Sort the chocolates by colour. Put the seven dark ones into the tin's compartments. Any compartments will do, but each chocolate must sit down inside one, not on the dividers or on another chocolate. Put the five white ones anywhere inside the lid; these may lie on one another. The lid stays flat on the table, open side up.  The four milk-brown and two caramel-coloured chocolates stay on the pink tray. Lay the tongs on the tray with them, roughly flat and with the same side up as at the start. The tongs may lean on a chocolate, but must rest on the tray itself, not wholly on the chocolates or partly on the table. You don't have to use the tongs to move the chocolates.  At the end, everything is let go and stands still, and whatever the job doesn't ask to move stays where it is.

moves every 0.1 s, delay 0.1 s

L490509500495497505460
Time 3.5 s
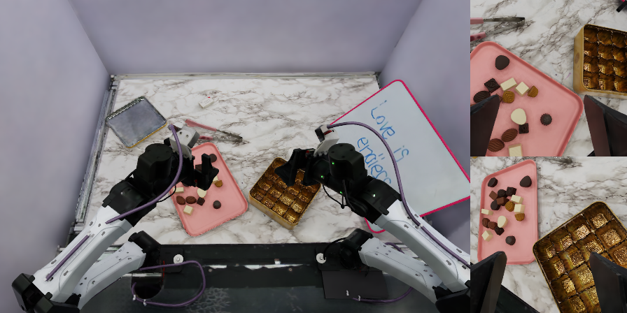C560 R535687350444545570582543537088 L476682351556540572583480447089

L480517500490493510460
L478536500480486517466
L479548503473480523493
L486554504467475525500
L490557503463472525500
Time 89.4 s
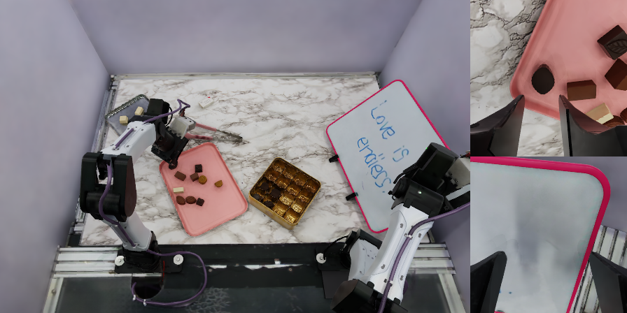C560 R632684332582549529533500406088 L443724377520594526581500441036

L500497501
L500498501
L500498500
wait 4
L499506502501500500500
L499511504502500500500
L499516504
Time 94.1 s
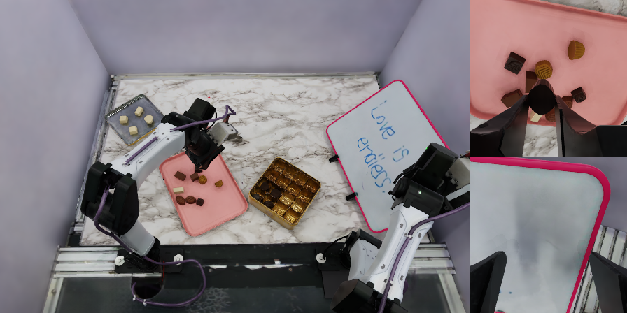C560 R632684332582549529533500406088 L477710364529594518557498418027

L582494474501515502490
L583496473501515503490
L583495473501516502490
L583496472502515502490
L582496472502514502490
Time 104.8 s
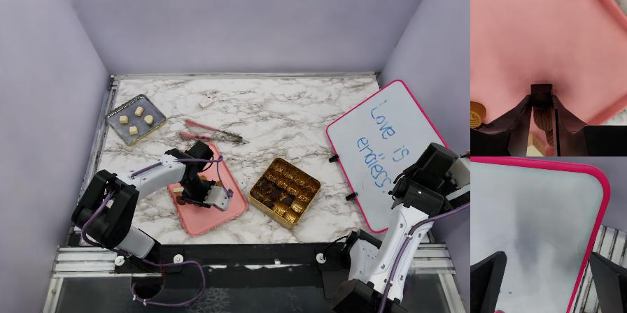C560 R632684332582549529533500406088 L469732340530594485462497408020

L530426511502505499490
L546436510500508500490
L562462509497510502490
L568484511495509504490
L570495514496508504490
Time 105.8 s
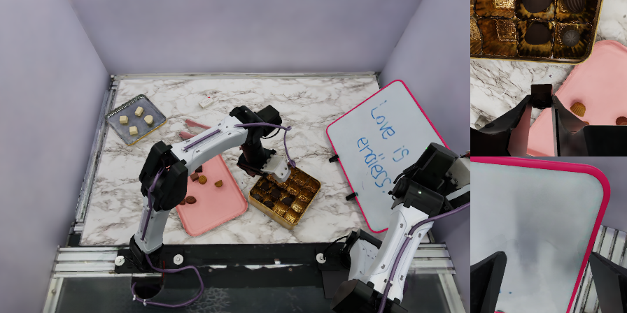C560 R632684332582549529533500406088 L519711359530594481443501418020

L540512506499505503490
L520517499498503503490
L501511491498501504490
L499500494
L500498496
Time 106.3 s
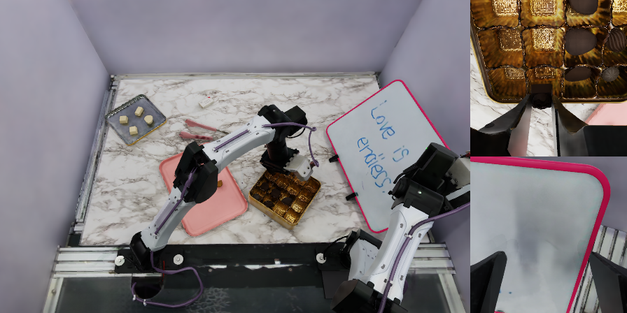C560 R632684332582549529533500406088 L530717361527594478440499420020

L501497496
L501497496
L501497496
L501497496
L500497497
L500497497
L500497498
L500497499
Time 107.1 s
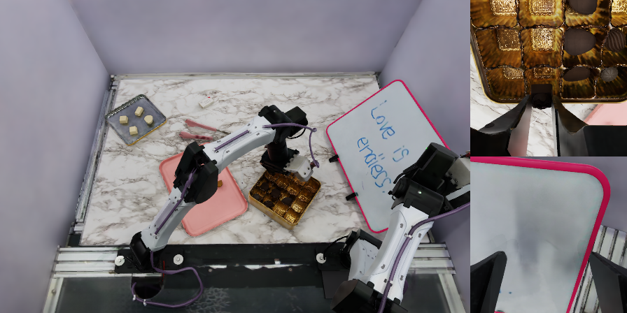C560 R632684332582549529533500406088 L530717361526594479440498420020

L500497500
L500497501
L500497501
L501497501
L501497501
L501497501
L501497501
L501497500
L503503503502500498490
L506509506502500497490
L505515506502500497490
L504518505502500497490
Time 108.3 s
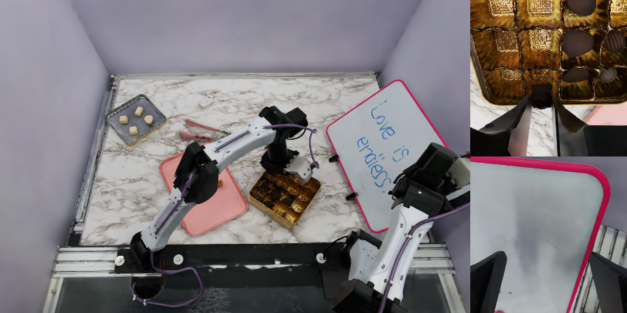C560 R632684332582549529533500406088 L530718360526594478440498420020

L502518501501500499490
L501514500
L502505501
L502502502
L503497503502500497490
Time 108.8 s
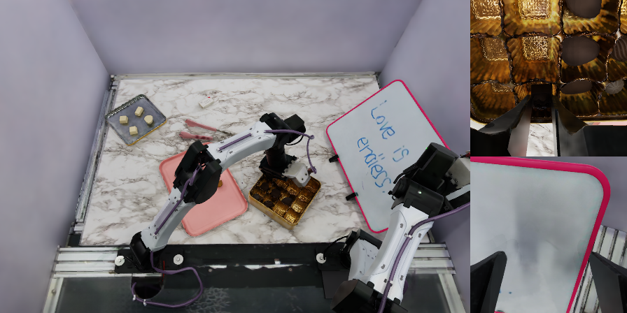C560 R632684332582549529533500406088 L529725360524594477440496420020

L504495503502500497490
L503495503
L503495502
L503496502
L502497501
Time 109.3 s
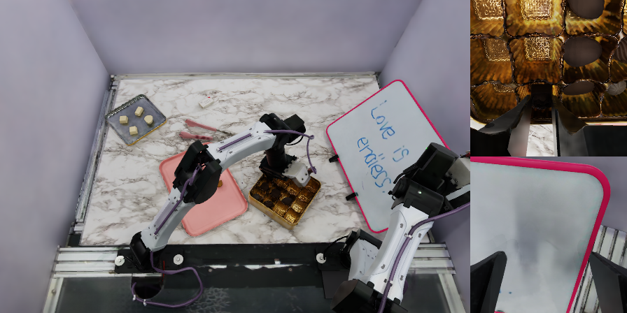C560 R632684332582549529533500406088 L530725360525594478440498420020

hold
L499503499
L499504499
L500503499
hold
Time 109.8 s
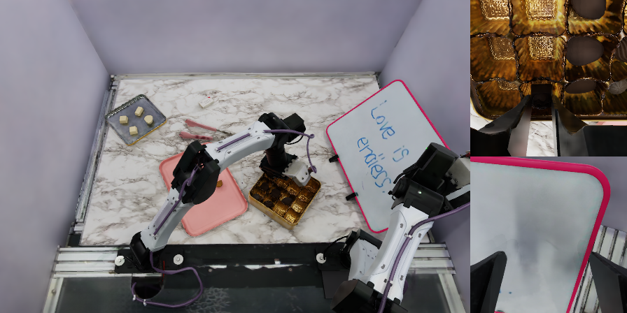C560 R632684332582549529533500406088 L530724360527594479440500420020

hold
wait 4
L500501500499500501514
hold
L499484500
L497467499499499501492
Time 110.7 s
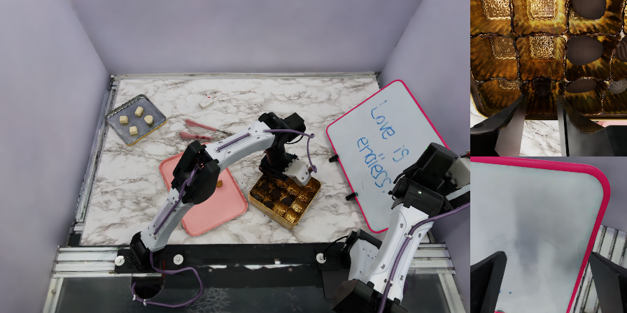C560 R632684332582549529533500406088 L530723361527594480440500420033

L470462495499493501491
L442465490498488502493
L413481485496481504500
L407479493500475500500
L411483500504472497500
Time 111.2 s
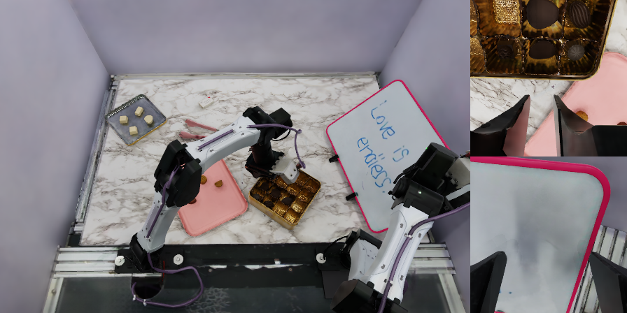C560 R632684332582549529533500406088 L514713356525594478448494415025

L415492500504471497500
L417499499504470498500
L415503498503470499500
L414505498503471499500
L412506497503473500500
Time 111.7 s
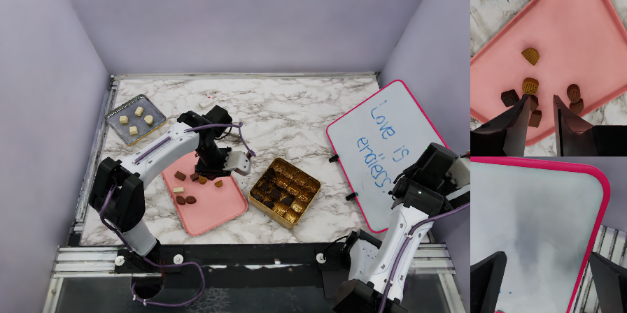C560 R632684332582549529533500406088 L475709353533594492486497401025

L422522496503477500500
L432538495502481500500
L458546496501489500500
L479545501502495500500
L496528507504500499500
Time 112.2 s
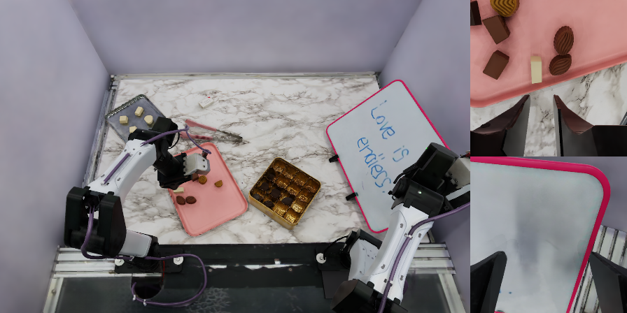C560 R632684332582549529533500406088 L451718349533594500513496401025

L501516509504501499500
L501509507503501499500
L500508503
L499508501
L499508499
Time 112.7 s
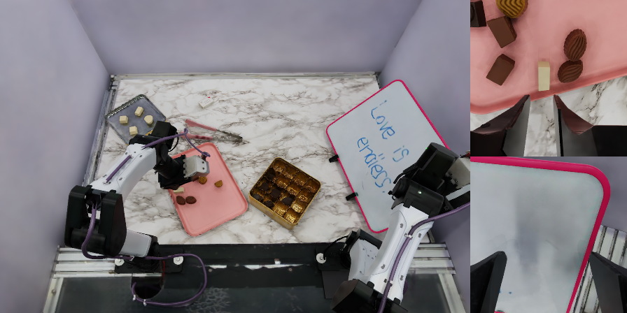C560 R632684332582549529533500406088 L451722351534594505513500401025

L499508498
L499506498
L499503499
hold
hold
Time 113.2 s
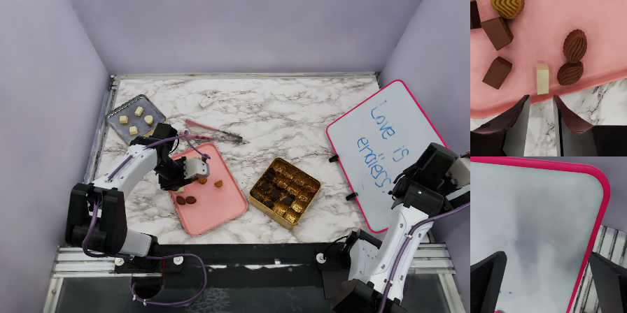C560 R632684332582549529533500406088 L451724351534594504512499401025

hold
hold
L501505502501500500500
L502510506502500499500
L502515506
L502516506
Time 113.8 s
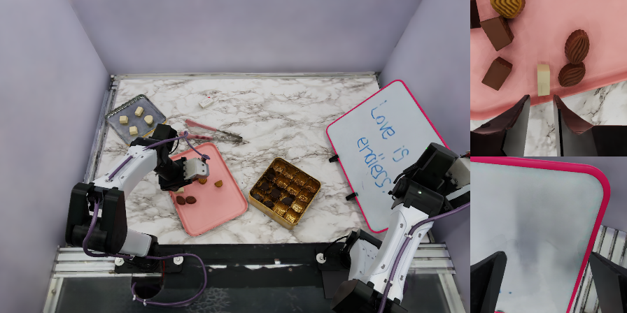C560 R632684332582549529533500406088 L450726351534594504513500401025

L502516504
L502515504
L501513502501500500500
L501511500499500500500
L501506500
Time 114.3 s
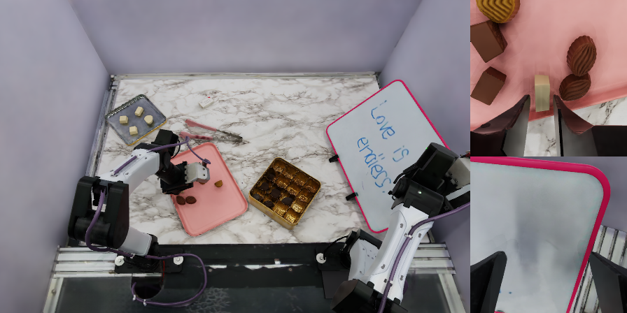C560 R632684332582549529533500406088 L450733351534594504513499401025

L501503500
hold
hold
hold
L501500500500500500483
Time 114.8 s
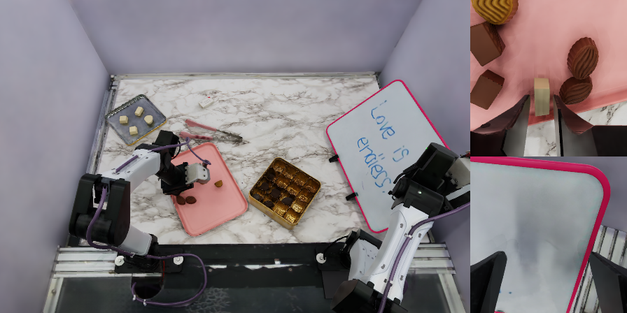C560 R632684332582549529533500406088 L450733351534594503513499401025

L501500500500500500483
L501500500500500500488
L501499500500500500494
L501485500500500500494
L501470500500500500494
L494450511500495500490
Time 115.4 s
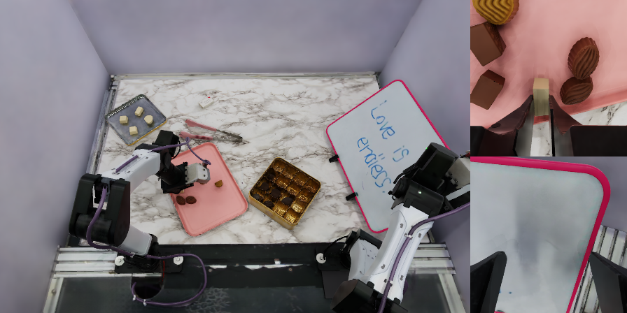C560 R632684332582549529533500406088 L450733351533594502513498401014

L487432525502490499490
L472441547502482498490
L458459556500475498490
L451484561496470497490
L450497564495467497490
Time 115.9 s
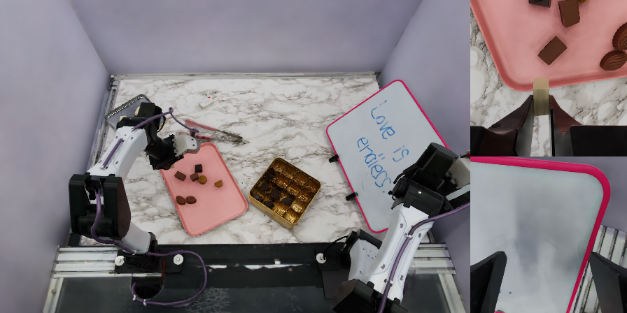C560 R632684332582549529533500406088 L442715368534593514530504405014

L452495569498465496490
L453491575501463496490
L452488578503461497490
L452489578504460497490
L450493577503461497490
